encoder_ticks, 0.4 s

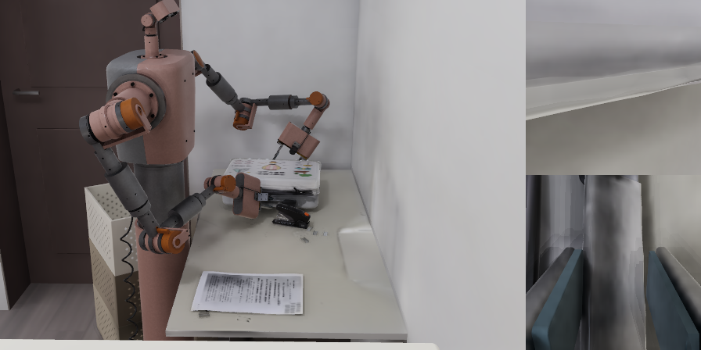R joints 112 -102 -150 -81 -5 41 88, 332 208 47, 58 67 -46, 0 -57 -82, 25. L joints -119 -50 118 -87 -71 122 61, 361 516 88, -52 -19 -83, -85 3 53, 78. Camera 518 -1776 879, -10 93 -34, 99 10 0
3319,885,346,1131,1995,2517,3045,25,690,1474,3394,1063,1238,3436,2739,78

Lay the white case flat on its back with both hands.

3320,885,341,1140,1997,2520,3041,0,687,1470,3401,1056,1242,3439,2727,78
